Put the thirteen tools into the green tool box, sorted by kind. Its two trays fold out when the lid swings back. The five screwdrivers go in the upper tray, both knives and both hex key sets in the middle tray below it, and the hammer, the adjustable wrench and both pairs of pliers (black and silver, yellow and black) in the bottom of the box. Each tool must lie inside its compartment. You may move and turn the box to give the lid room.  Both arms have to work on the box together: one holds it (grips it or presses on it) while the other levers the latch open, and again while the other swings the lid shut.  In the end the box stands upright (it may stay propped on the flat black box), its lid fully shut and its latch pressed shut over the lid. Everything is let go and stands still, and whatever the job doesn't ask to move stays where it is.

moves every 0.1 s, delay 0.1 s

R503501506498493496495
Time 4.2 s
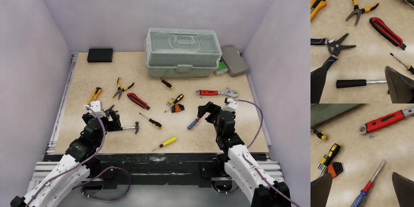C561 R568717360497535594590541487092 L443710346502538593598479506093

R507502511497487492495
R509502517496480489491
R507493522499476488494
R502484526502471488490
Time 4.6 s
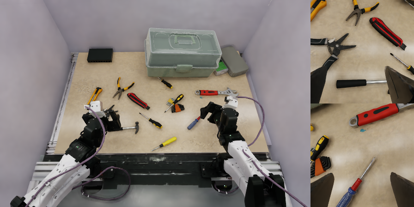C561 R573724361492547588594533491084 L443710346502538593598479506093

R500482526504469487494
R501482526504469486491
R502487523503469486494
R503491520500469486491
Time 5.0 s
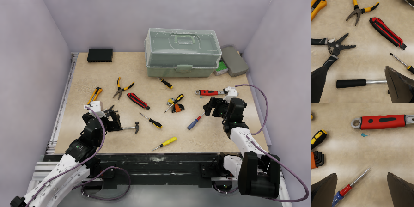C561 R575722369476551583596523514074 L443710346502538593598479506093

R505495518499470486494
R505496517498470486491
R505498515498471487494
R506499513497471487490
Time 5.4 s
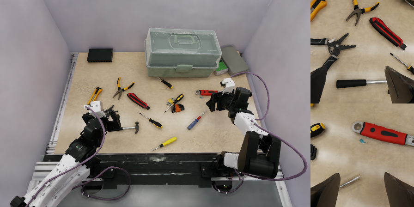C561 R578722376464557573592511537064 L443710346502538593598479506093

R507500512496472488494
R507501511495472488491
R507502510495472488495
R507503508494472488495
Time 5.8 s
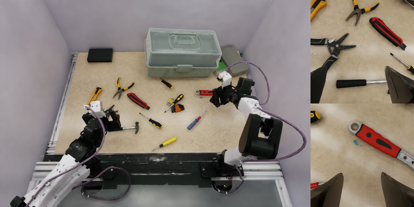C561 R582722382456566561582501558054 L443710346502538593598479506093

R508503507494472489500
R508502506494473489500
R509502505493473490500
R509503504492474490500
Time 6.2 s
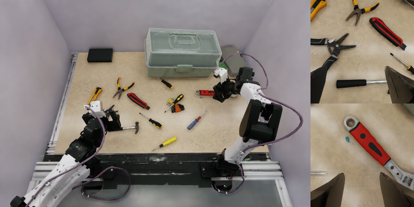C561 R585723388452574546565495576054 L443710346502538593598479506093

R510503504492474489500
R510505503491475488500
R510504501491475488500
R509504501490474488500
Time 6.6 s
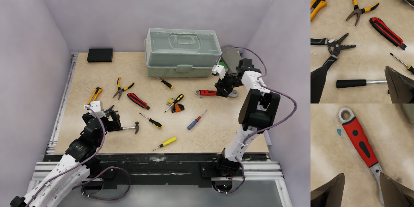C561 R589724394452582532545492589054 L443710346502538593598479506093

R509504501490474487500
R504503495491480491500
R503503493491482492500
R504502491491484493500
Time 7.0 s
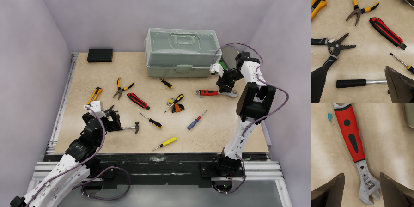C561 R592726398457588519526492596054 L443710346502538593598479506093

R505500497492484493500
R503501495493488495500
R502501492493489496500
R502501491493490496500
